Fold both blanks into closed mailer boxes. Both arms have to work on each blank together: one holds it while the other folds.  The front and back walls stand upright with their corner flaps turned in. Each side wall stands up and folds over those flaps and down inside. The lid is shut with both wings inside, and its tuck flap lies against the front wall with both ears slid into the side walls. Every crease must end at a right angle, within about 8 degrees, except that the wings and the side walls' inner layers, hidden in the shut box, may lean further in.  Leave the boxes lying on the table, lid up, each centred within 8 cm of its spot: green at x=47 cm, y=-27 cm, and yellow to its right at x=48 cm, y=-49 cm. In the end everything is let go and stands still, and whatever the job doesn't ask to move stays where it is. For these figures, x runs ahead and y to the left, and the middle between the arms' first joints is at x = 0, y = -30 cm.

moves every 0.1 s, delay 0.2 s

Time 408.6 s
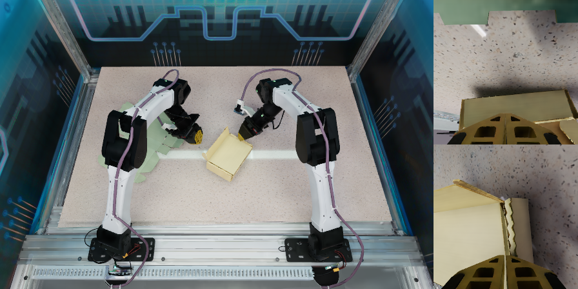C561 R523726383438572470549566557000 L485726378549584474547499588000

R503526515497492505500
R504527516504494503500
R500528505506495501500
R495529495505495499500
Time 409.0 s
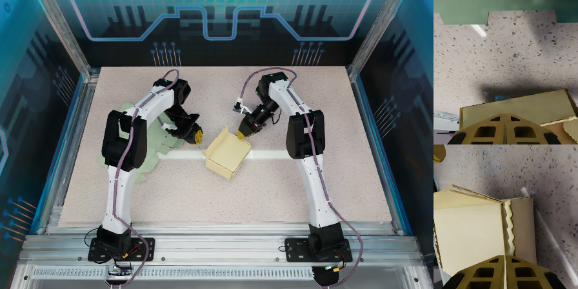C561 R522727386434562457540577549000 L485726378549584474547499588000

R491528486505495498500
R487526488509495497500
R482511496515497501500
R500500500500500500500
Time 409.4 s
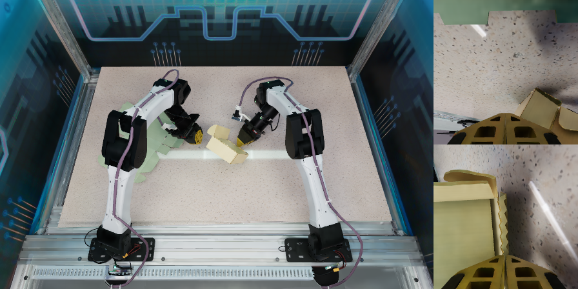C561 R520735374438556446542583537000 L485726378549584474547499588000

R500500500500500500500
R499500508
R501499507
R501499507
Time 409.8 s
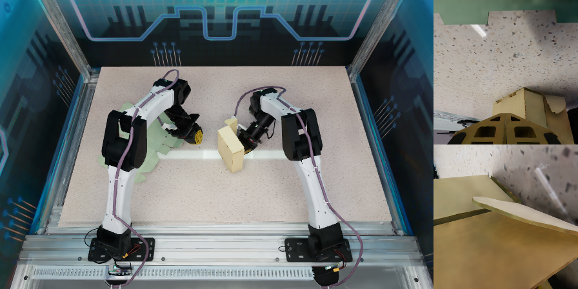C561 R519735371439556444543583537000 L485726378549584474547499588000

R501499507
R501500507
R504498510502503501500
R506496512502505501500
R512493515502510501500
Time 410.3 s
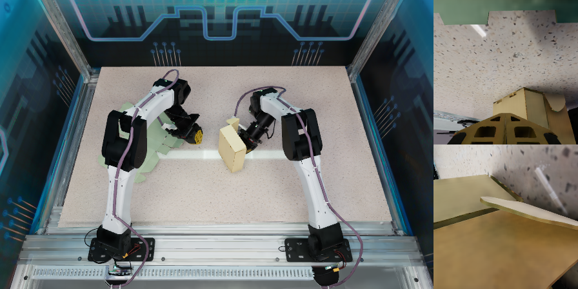C561 R519735371439556444543583536000 L485726378549584474547499588000

R517490519502515501500
R527485524503520502500
R532480532508523501500
R532472540514525503500
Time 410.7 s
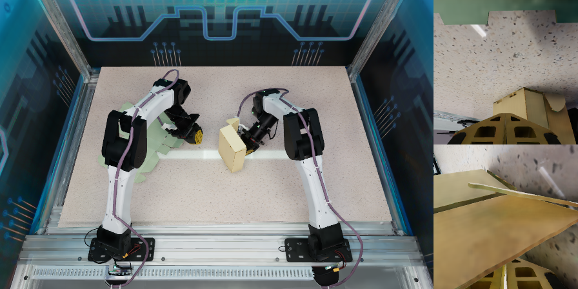C561 R522735370436553444547584527000 L485726378549584474547499588000

R531464545518526504500
R524465540532515505500
R520470533545504504500
R516475527553495503500
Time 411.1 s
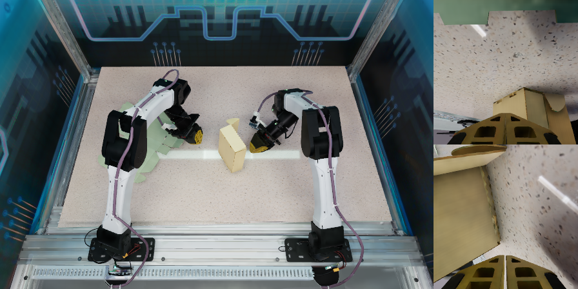C561 R534730374428555458555583514000 L485726378549584474547499588000

R516478527558491501500
R518480530561489500500
R521480532563489500500
R523479531561489499500
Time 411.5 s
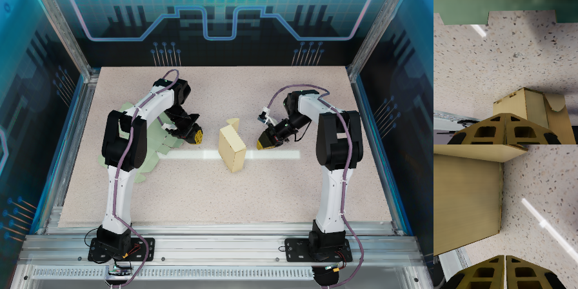C561 R538724372427564475553575539000 L485726378549584474547499588000

R523477530560490499500
R517479532548493499500
R511481534538495499500
R506484536530497500500
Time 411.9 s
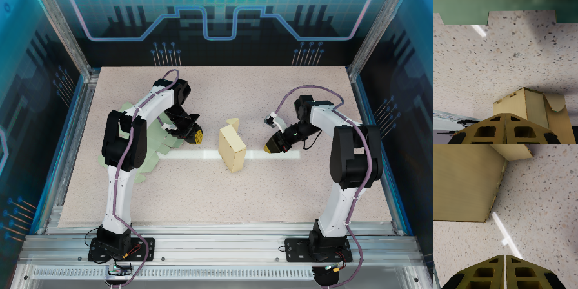C561 R545721369429570496548553570000 L485726378549584474547499588000

R505486532525498500500
R505485529522499500500
R505485528521499500500
R504485526519500501500
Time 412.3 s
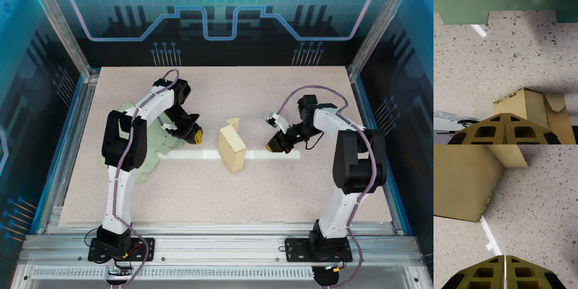C561 R545721371429571500546546576000 L485726378549584474547499588000

R503488523516500501500
R501493518512500501500
R499497514508500501500
R499499510505500501500
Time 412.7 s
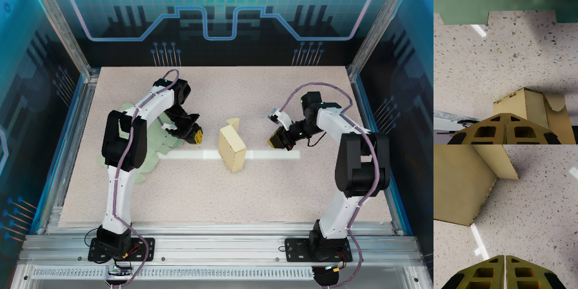C561 R547717375429570508546537581000 L485726378549584474547499588000

R499499506503500501500
R499499503
hold
hold
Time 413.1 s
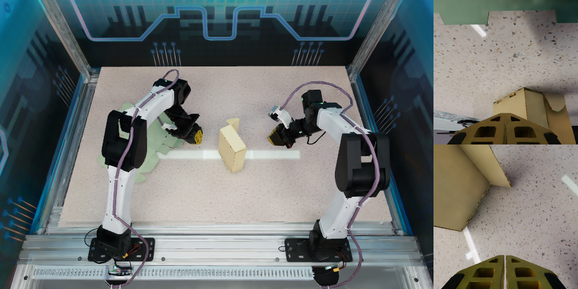C561 R547717377429570511546533583000 L485726378549584474547499588000

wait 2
L494487495508504508530
L489474489516508515530
L484459485523512521518
L486440484529515521500
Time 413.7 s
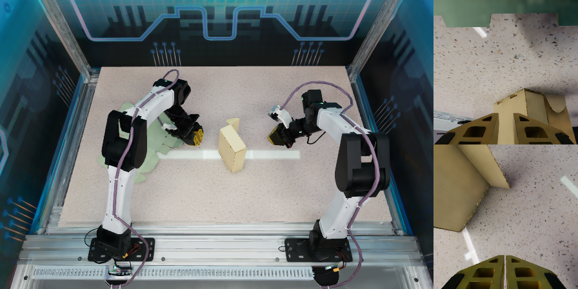C561 R547717377429570512546533583000 L484728376544586474548501588029

L494435486531515519540
L497442483527513520540
L499453482524512521522
L500456483523511521500
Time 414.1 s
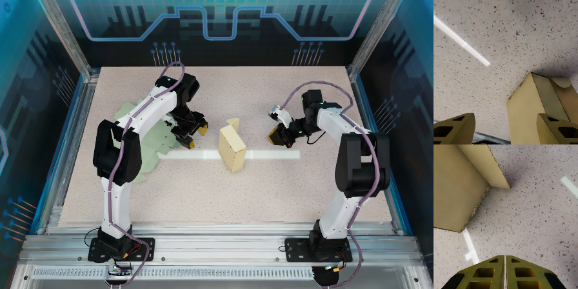C561 R546717377429569511545533583000 L486711372528596494562487578069

L501449487525509519500
L503439491528509516500
L515447496527507512500
L526460499524505510500
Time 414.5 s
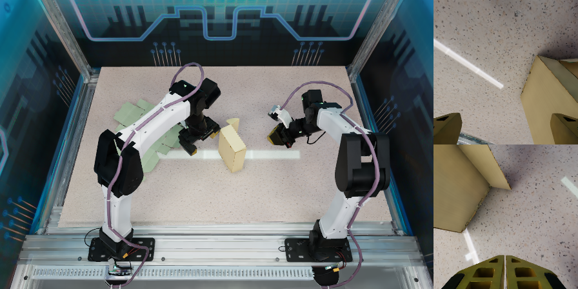C561 R546717377429569511545533583000 L490706365512599503574489566071

L534473502521503510500
L538483505519503511500
L540493507517502512500
L540495506516502511500
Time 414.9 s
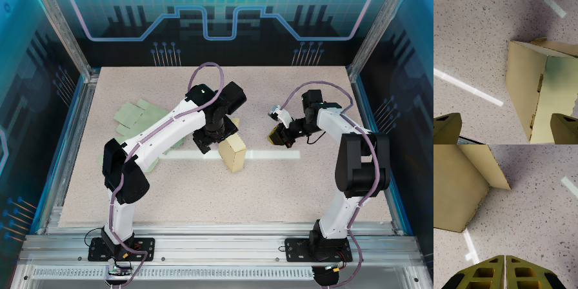C561 R546717377429569511545533583000 L505696363507597523582481553071

L523490506514501508500
L506487506511499505500
L491485507508497504500
L490484509508497503500
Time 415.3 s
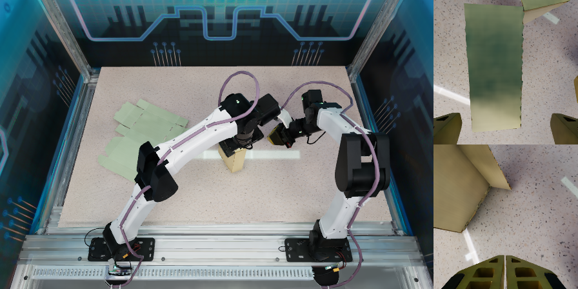C561 R546717377429569511545533583000 L519699361503595530587483547071

L492484510508497502500
L492485510508497502500
L493486509507497501500
L493486509507497501500
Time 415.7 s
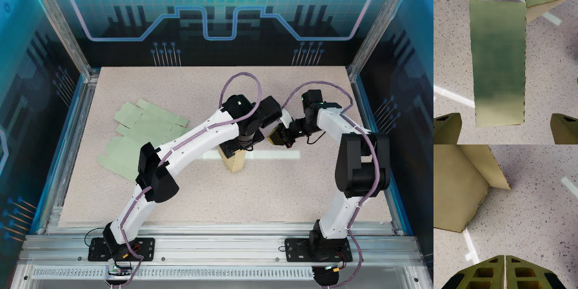C561 R546717377429569511545533583000 L518699361501595530587484547071

L494487508506498501500
L495490506505498501500
L496493504503499501500
L497497502
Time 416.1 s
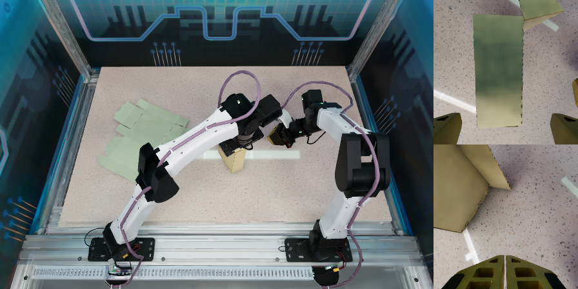C561 R546717377429569511545533583000 L517696363500594535586482548071

L499498501
hold
hold
hold
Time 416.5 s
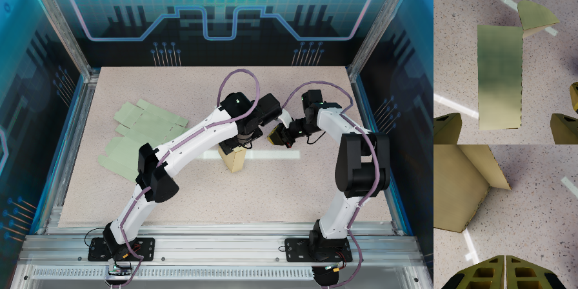C561 R546717377429569511545533583000 L516695364499593536586482548071

L500511503
L500521506
L496532507499500501500
L496529507500501499500
L500512506502502496500
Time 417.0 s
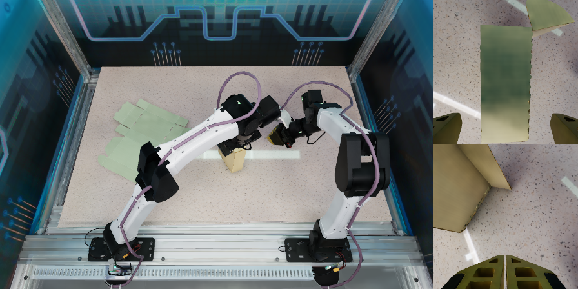C561 R546717377429569511545533583000 L515701364495594534586487549071

L504495504504502494500
L505484502505503493495
L500483498504503494495
L495486494503503495495
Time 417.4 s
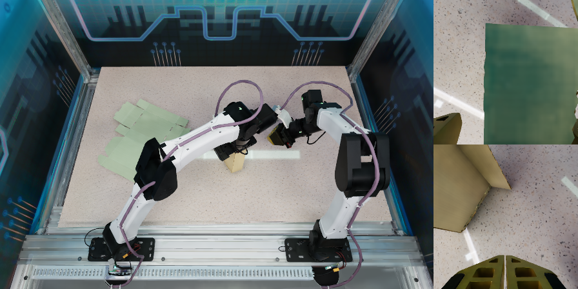C561 R546717377429569511545533583000 L513710366492594532586490551069

L492489493503503496495
L493490494503503496495
L494490495503503496495
L498490498502502496495
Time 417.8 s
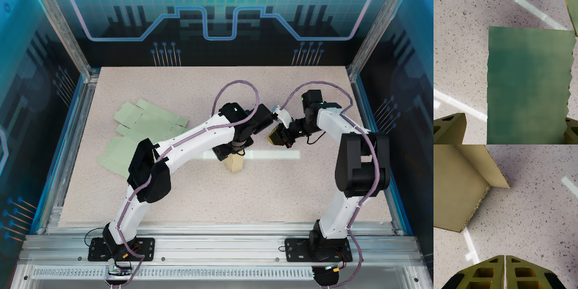C561 R546717377429569511545533583000 L510709363493594532586489551061

L500491499502502497495
L501491500502502497495
L501492499502502497495
L501492499502502497495
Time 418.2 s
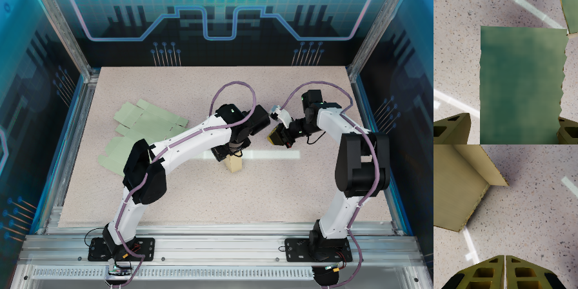C561 R546717377429569511545533583000 L509708363493594533586489551054

L501492499502502497495
L501492499502502497495
L501494499501502498495
L501497500501502498495
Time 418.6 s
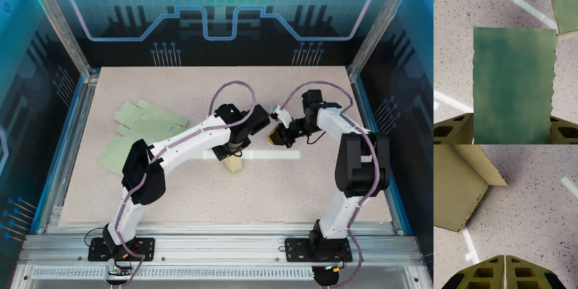C561 R546717377429569511545533583000 L509707363495594534586487550047

L501501500500501500495
L501502499499500500495
L501502500
L501502500
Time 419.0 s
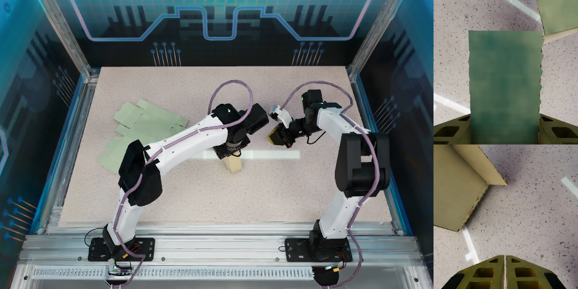C561 R546717377429569511545533583000 L509706363496594535586485548041

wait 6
L501499500502499495500
L501497501505499491500
L496497499509495485500
L494497499512492480500
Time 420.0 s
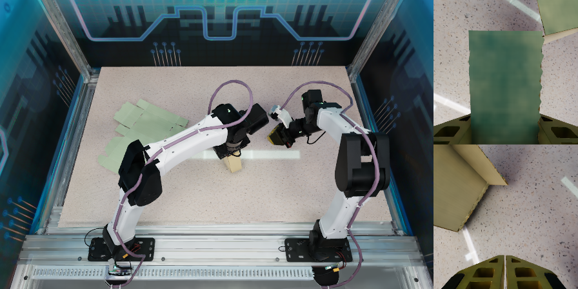C561 R546717377429569511545533583000 L508706363498593536586484548041

L494498500515487476500
L497498503518483474500
L500501503520480473500
L502502503522479474500
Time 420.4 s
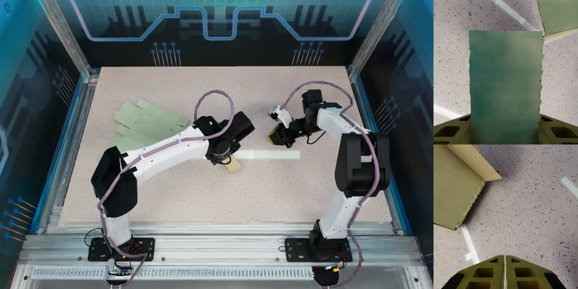C561 R546717377429569511545533583000 L503707359510589545577464553041

L505504502523479476500
L508505501522479477500
L509506500521482479500
L507507498519485482500
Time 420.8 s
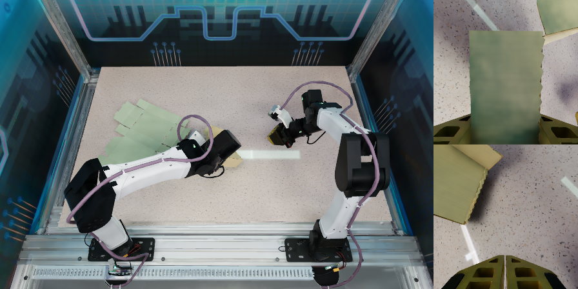C561 R546717377429569511545533583000 L501710358517576563557441556041

L503506497515490486500
L500506497511493490500
L498503498507496493500
L497501498504497496500
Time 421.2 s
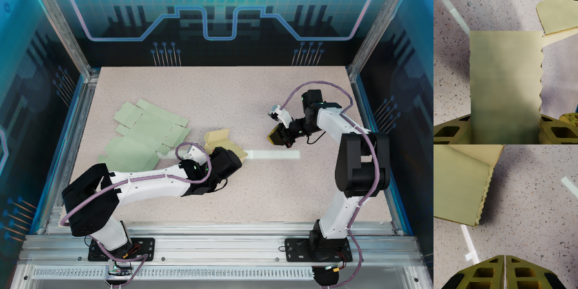C561 R546717377429569511545533583000 L503714357518565574544428553041

L496499498503498498500
L496499497503498499500
L496499497503498499500
L496499497503498499500
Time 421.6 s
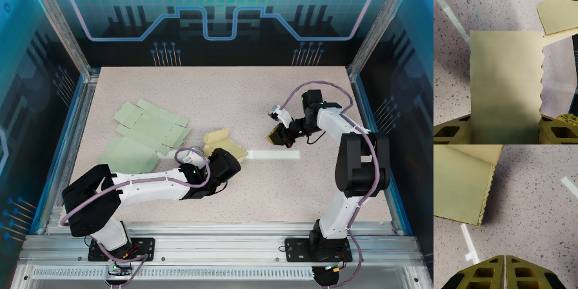C561 R546717377429569511545533583000 L503714357519563576541425552041

L496499497503498499500
L497498498
L498498499
L499498500
L500498501
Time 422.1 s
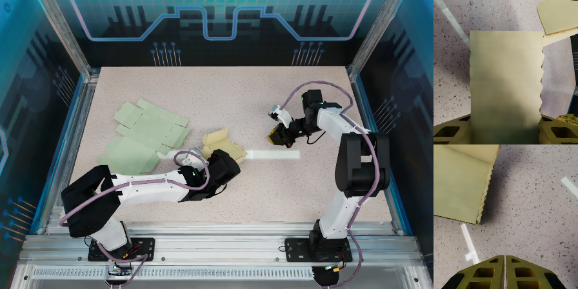C561 R546717377429569511545533583000 L502715356518561577540424551041

L500498501
L501498501
L501498501
L501498501
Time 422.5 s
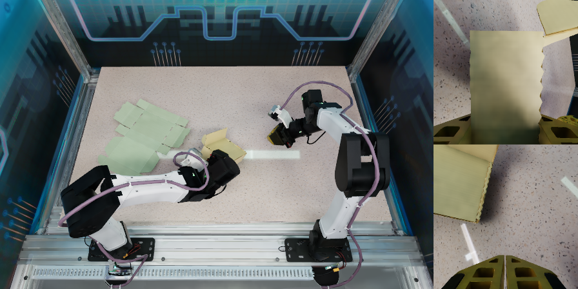C561 R546717377429569511545533583000 L502715356518561577540424551041

L501498501
L501498501
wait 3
L502497502500501500517
L504494504500501500517
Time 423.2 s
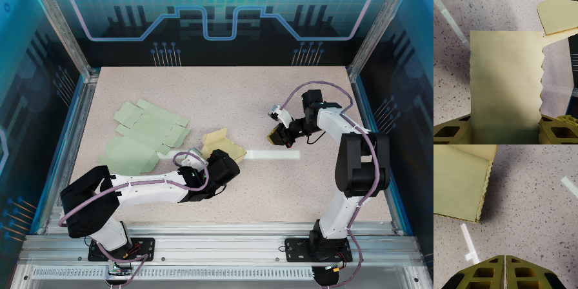C561 R546717377429569511545533583000 L502714356518560578539423551041

L503492504500501500527
L504491502500501500518
L504493501500501499526
L504496500500501499518
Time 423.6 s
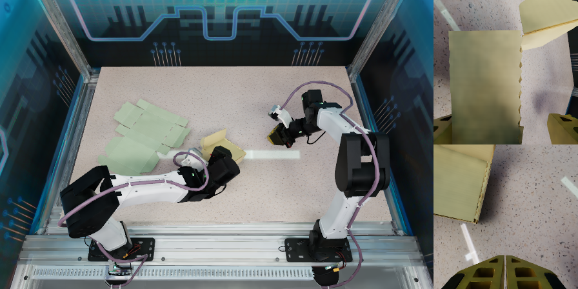C561 R546717377429569511545533583000 L502714356518560578540423550070

L501506497498501501509
L498516493496501503500
L495526492492501505500
L492536489489501508500
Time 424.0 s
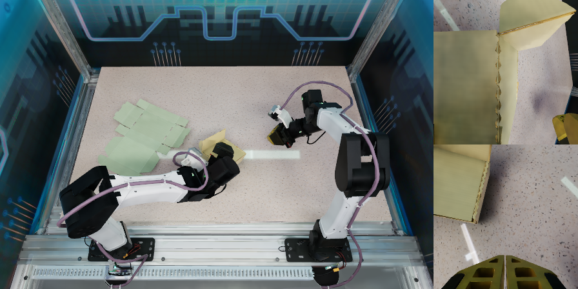C561 R546717377429569511545533583000 L502714356518560578539423550092

L493542488485501511500
L491550487482501514500
L492549488480501515500
L496539490480501514500
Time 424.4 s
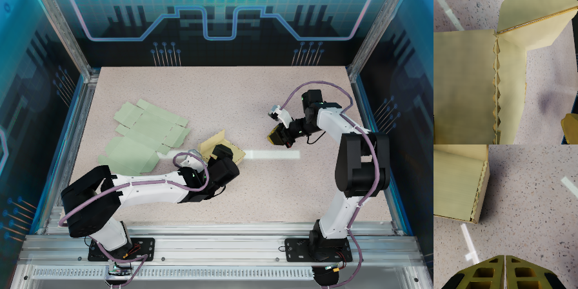C561 R546717377429569511545533583000 L501718355516564575542427553092

L499524494485500509500
L499517496490499506500
L492517490491499505500
L488518485491499506500
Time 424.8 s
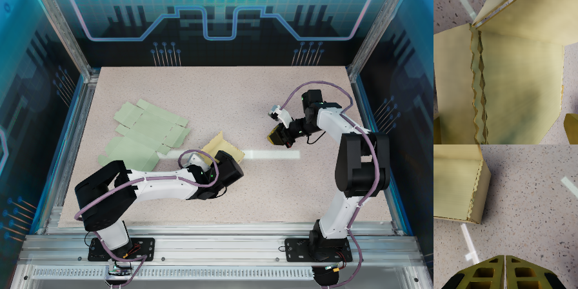C561 R546717377429569511545533583000 L501726353511573567549437560092

L482515476491499505500
L476511469492499505500
L477510471492500505500
L483509478492501505500
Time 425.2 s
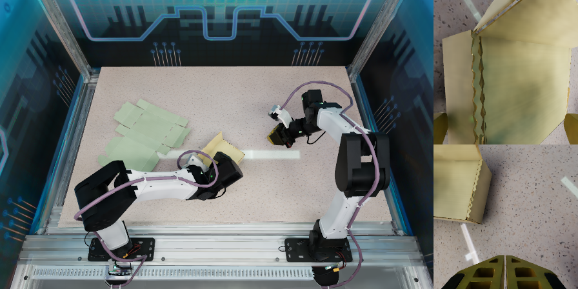C561 R546717377429569511545533583000 L497727350509575565549440563092

L473501474485503507495
L459493464477505509495
L450482456472508508490
L447479453470511509490
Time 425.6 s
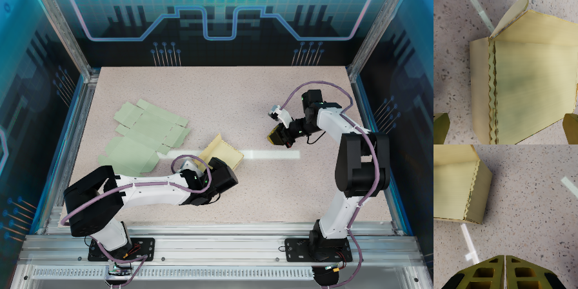C561 R546717377429569511545533583000 L494725345510578562551442564089

L450486478463513504490
L456490503456514498490
L462488526454511492490
L472486529453513486490
